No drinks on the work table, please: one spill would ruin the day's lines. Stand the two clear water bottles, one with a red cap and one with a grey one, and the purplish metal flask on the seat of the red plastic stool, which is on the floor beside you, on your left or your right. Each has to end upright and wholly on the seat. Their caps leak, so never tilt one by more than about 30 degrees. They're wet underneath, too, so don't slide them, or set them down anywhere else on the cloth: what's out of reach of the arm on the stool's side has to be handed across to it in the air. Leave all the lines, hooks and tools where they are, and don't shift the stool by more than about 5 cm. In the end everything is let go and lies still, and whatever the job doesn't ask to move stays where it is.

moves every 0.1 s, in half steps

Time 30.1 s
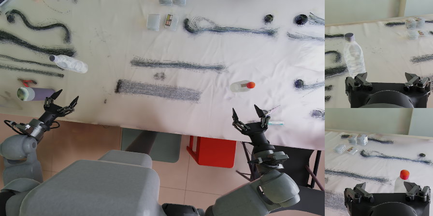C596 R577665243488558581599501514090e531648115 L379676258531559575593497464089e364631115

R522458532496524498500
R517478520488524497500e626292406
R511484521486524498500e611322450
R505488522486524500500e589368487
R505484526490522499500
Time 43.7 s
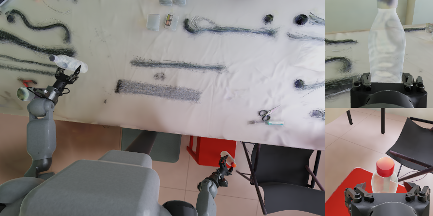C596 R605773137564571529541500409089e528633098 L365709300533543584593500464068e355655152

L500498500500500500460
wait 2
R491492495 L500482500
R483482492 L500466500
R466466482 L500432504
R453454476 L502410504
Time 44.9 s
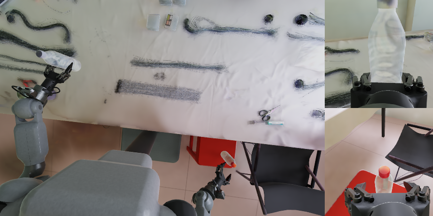C596 R594751133564571529541501409089e523611087 L364692300532543584593500464068e352652150

R487458490 L502496502
R493478493 L502496500
R497492494 L502496500
hold
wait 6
R490492513500494500500 L514500498500502500490
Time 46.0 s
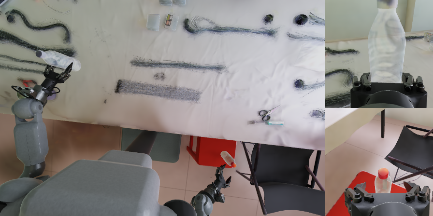C596 R592746132564571529541500409089e522606085 L365691300533543584593500464068e352652150

R479486525500490500500 L530498496500506500490
R461474545500482500500 L555498491500510500490
R449466561500474500500 L573498487500514500490
R435458576500466502500 L593496485500518500490
R428452583500462502500 L603494483500522500490
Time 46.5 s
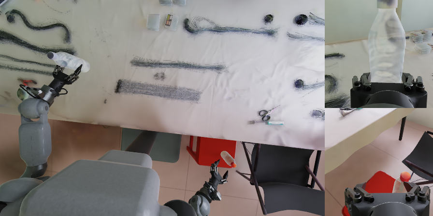C596 R583739143558570540557500418089e524600085 L378691298540542581590500456068e352652149

R426450586500458502500 L608494481500524500490
R426452584500458502500 L604492481500526500490
R429454581498458500500 L604492479500526500490
R429456579498458500500 L604492479500526502490
R431456579500458502500e525464507 L606492477500528500490
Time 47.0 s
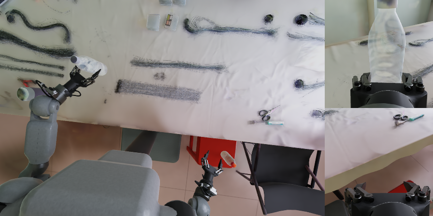C596 R563726166538571560585500447089e532588086 L408689292559542569576500435068e350652154

R433456577500458502500e525466507 L604492477500528500490
R439454576500460500500 L602494475500528500490
R437454576500458500500 L606492473500528500490
R433454577500456502500 L604492473500528502490
R433456577500456502500 L603490471500528500490
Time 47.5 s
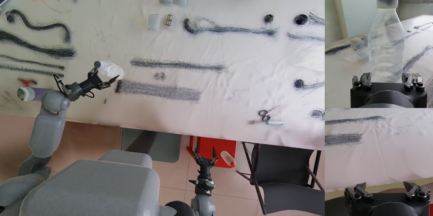C596 R549716183516571569597500477089e540581089 L431687286572542554560500420068e349654162

R433454579500456500500e547480524 L601490470500526500490
R433454579500458500500e545484525 L599494468500524500490
R435450578500458502500 L603492465500524500490
R433450579500456502500 L601492466500524500490
R431450581502456500500 L591490469500520500490
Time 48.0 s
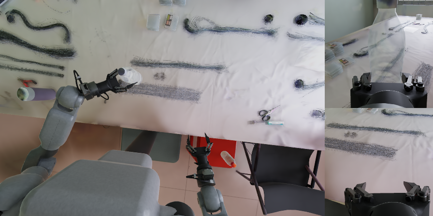C596 R532704203488571569599500517089e555577098 L458685277583542536540500408068e352659173

R429450581502456500500e555506540 L581492470500516500490
R427448581502456500500e555514542 L560496477500512500490
R430444587502456500500 L544496483500508500490
R424440590502456502500 L521500493
R423436594504456502500 L510500497e495496511
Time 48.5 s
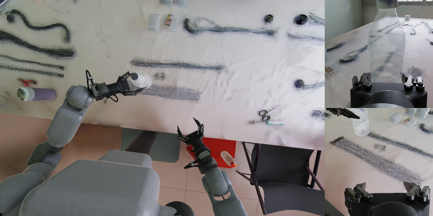C596 R515692222464572559586502551089e570581111 L469684272586542529532500405068e356661178

R423436594504456502500 Le489494509
R421434596506454499500e575556604
R421430596506456499500e574552624
R423426598506458499500
R427428594506458499500
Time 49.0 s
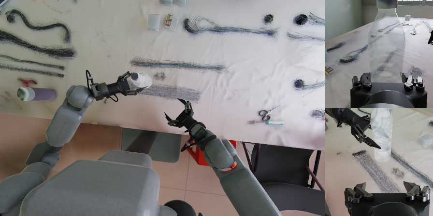C596 R497677243444571543563503577089e586590138 L469684272586542530532500405068e355660179

R429428593506460497500
R432424589504462498500
R434420585504464498500
R450420573504470498500
R463422559504474498500
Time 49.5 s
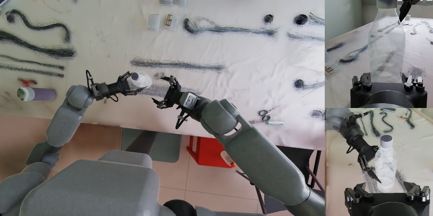C596 R482659261434570527539502592089e593584173 L469684272586543530533500405068e355660179

R481436539504482498500
R491448525502488498500 Le491494507
R497472510 Le491494507
R499488508
hold
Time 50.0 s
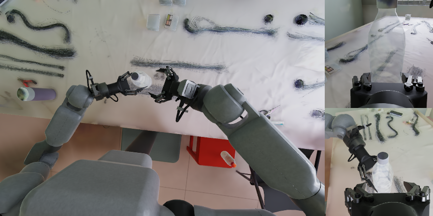C596 R481650266433570523533501595089e592580182 L469684273585543530533500405068e354660180

hold
R486516504
R472532505
R455554508
R443566509
R442568507
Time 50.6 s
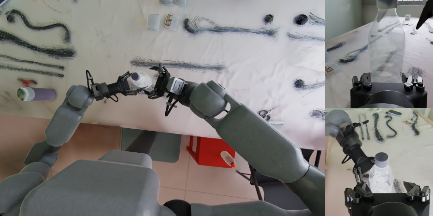C596 R472659270433570524533500594089e589579193 L469684272586543530533500405068e354660180

R446564505
R456550505
R464542502e477494557
R476528501e483494538
R486520500
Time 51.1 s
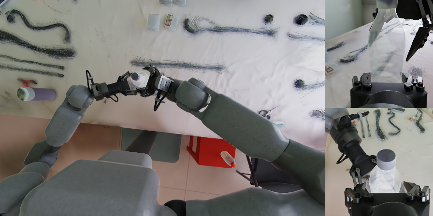C596 R464669271433571523533501595089e584578206 L469684272586543530533500405068e354660180

R492508501
R498504498
R500502500
hold
R500502500500500500460
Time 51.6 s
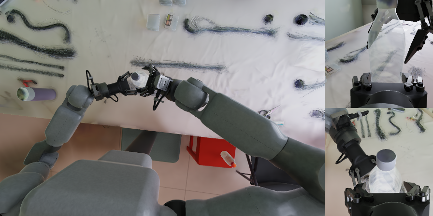C596 R463670272433571523532501595085e584578207 L469684272586543530533500405068e354660180

R498502498500500500460
R498502498500500500460
R500502500500500500460
R500502500500500500460
R500500500500500500460
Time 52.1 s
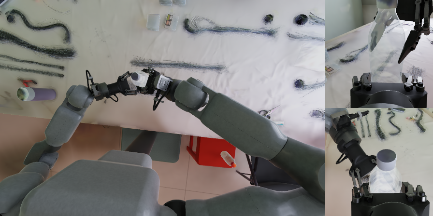C596 R463670272433571523532501595068e584578207 L469684273585543530533500405068e354660180

hold
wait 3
L500500500500500500522
L500500500500500500522
L500500500500500500520
L498504500498500500507
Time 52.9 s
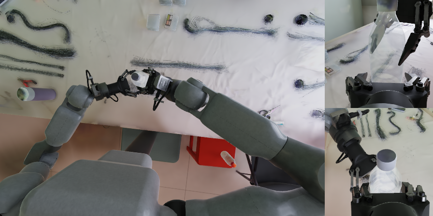C596 R463670271433571522532501595068e584578207 L470684272586542530532501405088e354660180

L498504500
L496504502
L496504502
R517500504500504500490 L486496498
R535502506500508500490 L475490491
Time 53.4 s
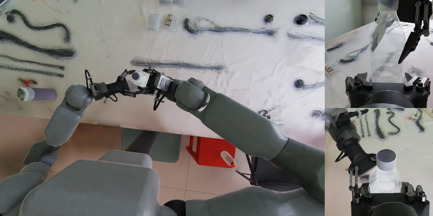C596 R465670272433571524534501594068e585579205 L468683272586542529533500405089e352659179

R559506505500520500490 L454480483
R572508499500530500490 L443472479502498500500
R584512494500538500490 L421476481502488502500
R588512491498542502490 L411482479500482500500
R589514487498542502490 L403494480500480500500
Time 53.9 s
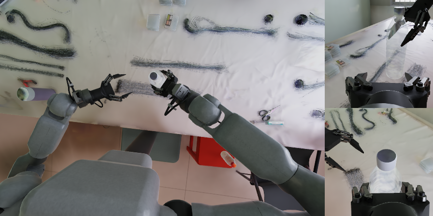C596 R481672273442571540556499583068e591582188 L452679268583542535539500408089e343651168

R587516483498542502490 L401504482500478500500
R584516480498544502490 L401512484500478500500
R584516478498544502490 L401514484500476502500
R584516476498542502490 L401518484500474502500
R584514476498544502490 L403518484500474500500
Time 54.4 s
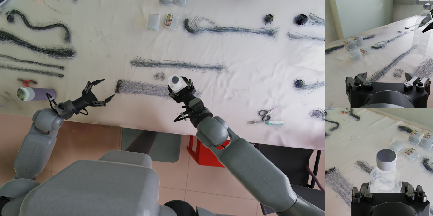C596 R505676269463571560585499553068e592587163 L425682265573542554559501419089e341638143

R585516471498544502490 L401520484498474500500
R585516467498542502490 L399522484498472500500
R592516463498542502490 L399524482500470500500
R596516460500544502490 L399526480498470500500
R603516449500544500490 L399526480498472500500e533468444
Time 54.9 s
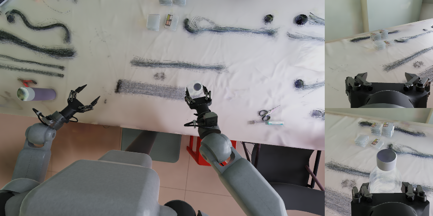C596 R528680262487570570598500519068e588589142 L401686261558542570577500436089e349630124

R605516437498540500490 L399524480500472500500
R608512426498536502490e433504361 L399524478498470502500
R609510420500532502490e418496357 L400524476498468500500
R604506409500528502490 L402520476500470500500
R599504401498524500490 L400524472498470500500
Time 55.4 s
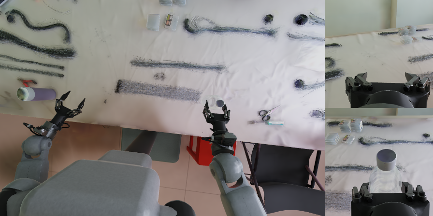C596 R550681247502570571600501496068e574588115 L379691256540542581590500456089e358625114

R596502392498522498490 L400522472498470500500
R589500388498520498490 L400522472500472500500
R584500381498522500490e381444418 L402520470500472502500
R582496379498522500490e381448430 L399520468498472502500
R580496377498526498490 L403518465498472500500
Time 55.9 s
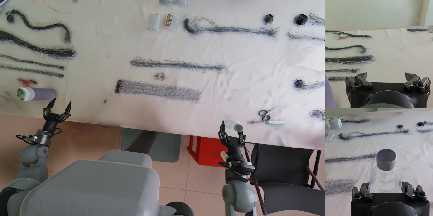C596 R571681219514571570598501479068e546574093 L352696249517542589598500482089e367623108

R578496376498528498490 L401518466500472500500
R569500375498530500490 L401518464500474500500e499484492
R567504373498532498490e402470474 L401516464500474500500e489480495
R563510375498534498490e413480478 L403516462498478502500
R559514376500536500490 L405518461498478500500
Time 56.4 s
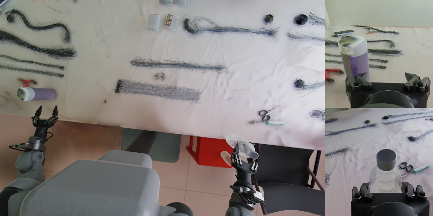C596 R586681193530571564591500458068e526566086 L330699241499542591600500502089e368621107

R554530379500538500490 L411514465498480500500
R550544381498540500490 L422512469500482500500
R535574403500540502490e491534491 L441508477500488502500e484490502
R521596425502538500490e513556492 L457506481500492502500e480486502
R497620458500530504490 L481506490
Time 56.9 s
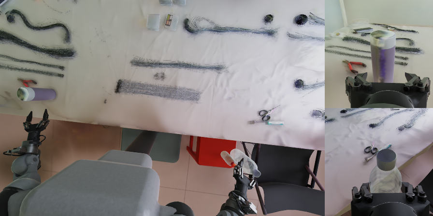C596 R597697165551571549570499428068e519574084 L313701234486542590599500515089e366620107

R488626483502524504490 L493504495
R484628504504518502490
R483630510502514502490e528618511
R482630516502510502490e532612518 Le484486500
R484630518502506502490 Le482484500
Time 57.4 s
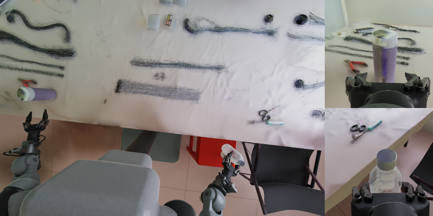C596 R595725164557571542559500419068e523599084 L312701234486542590599500516089e365619107

R486618516
R492604513
R495578511500502500490
R497558508
R499528508e516520512
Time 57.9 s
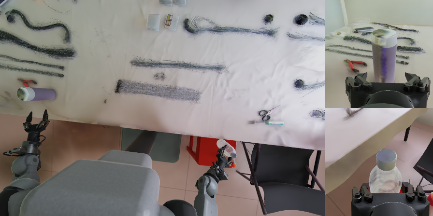C596 R593749165558571540557500418068e525618090 L312702234486542589599501515089e364618107

R498510504e517504506
R498500504
hold
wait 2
R498516500 L496506515
R498532500 L493512529
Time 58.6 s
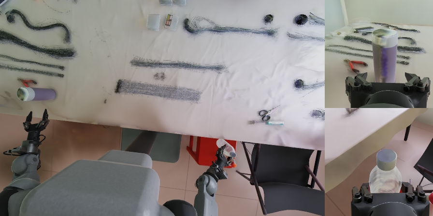C596 R593751165558571540557500418068e526620091 L312702236486542589599501515089e362619109

R498550502 L489522556
R499558506 L485530572
R498554504 L487530576
R498546504 L490530566
R498534504e512522517 L490530554
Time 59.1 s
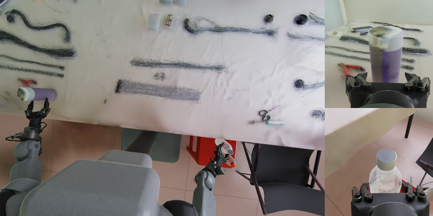C596 R593763165558571540557500418068e527629096 L309709252486542590599501515089e356629119

R497526504e514516514 L492526549
R498518504 L493522539
R500512504 L496516533
R500508504 L496512521
R498506504 L498508514
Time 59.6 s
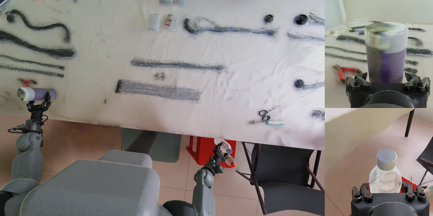C596 R593766165558571540557500418068e528631098 L308713260486542590599500515089e352635125

R498504504 L497506506
R498502504e508500503 L498502502
R498502504
hold
hold
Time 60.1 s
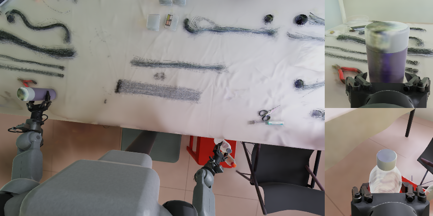C596 R593766166558571540557500418068e529631098 L307713261486542590599500515089e352635126

hold
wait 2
R500500500500500500523 L500500500500500500460
R500500500500500500523 L500500500500500500460
R498500500500500500520 L500500500500500500460
R500500498500500500507 L500500500500500500460
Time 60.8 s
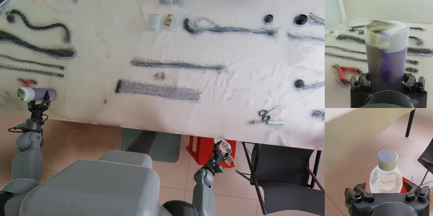C596 R593767166558571541557500418089e529631098 L307714260486543589599501515074e352635126

L500500500500500500460
L500500500500500500460
hold
R491490495 L500482500
R485480490 L500466500
R471464477 L500432504
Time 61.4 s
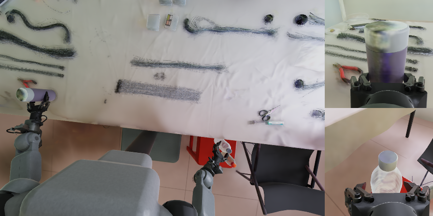C596 R591764165558571541558500418089e528628096 L307711259486545588599500515074e352633124

R460452469 L499404510
R460434467 L499410510
R464418470 L501430510
R475416477 L503462506
R479422480e507422475 L501478508
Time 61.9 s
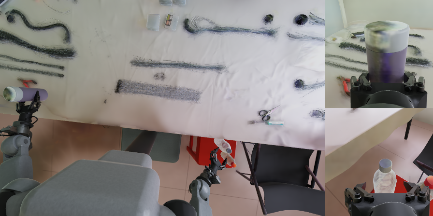C596 R583747160558571541557500418089e526613088 L307698260486544589599500515074e352627120

R486442486e514438484 L501488506
R487460490 L501490506
R491480495 L501490506
R496492497 L501490506
L498490504
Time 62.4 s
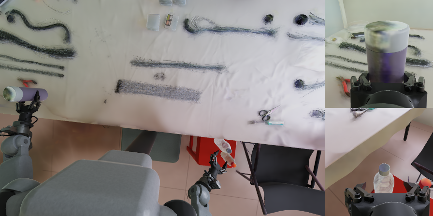C596 R581740158558571541557500418089e527605086 L307697260486543589599500515074e352627120

L498492504
L500496502
hold
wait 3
R497488510500496500500 L517500504500502500490
R495476523500490500500 L533498508500506500490
